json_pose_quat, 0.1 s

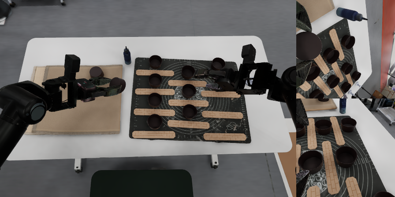R 531 -231 106, 34 57 -75, -17 -74 -65, 84. L 514 103 118, 44 -71 -55, -62 -68 38, 57. Camera 152 -1 854, 38 -3 -93, -2 -100 2
{"right": {"position": [0.531, -0.231, 0.106], "rotation": [0.329, -0.924, 0.141, -0.135], "gripper": 0.084}, "left": {"position": [0.514, 0.103, 0.118], "rotation": [0.321, 0.850, -0.234, 0.346], "gripper": 0.057}}

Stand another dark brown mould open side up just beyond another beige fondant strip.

{"right": {"position": [0.523, -0.204, 0.115], "rotation": [0.397, -0.895, 0.176, -0.105]}, "left": {"position": [0.506, 0.075, 0.126], "rotation": [0.383, 0.822, -0.209, 0.366], "gripper": 0.047}}
